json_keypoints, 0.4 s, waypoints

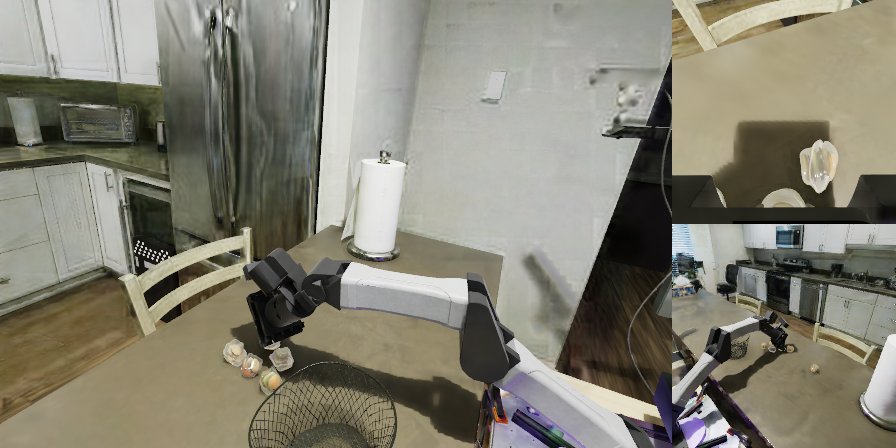R 627 62 13, 68 -31 -67, -41 -91 1, 33. Camera 254 533 499, 43 -83 -35, -88 -48 7
{"arm": {"points": [546.0, 99.6, 92.8, 637.9, 86.0, 12.5, 616.2, 37.9, 13.0]}}

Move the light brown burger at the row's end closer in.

{"arm": {"points": [537.1, 101.1, 136.0, 636.3, 89.3, 65.1, 617.3, 44.2, 63.0]}}
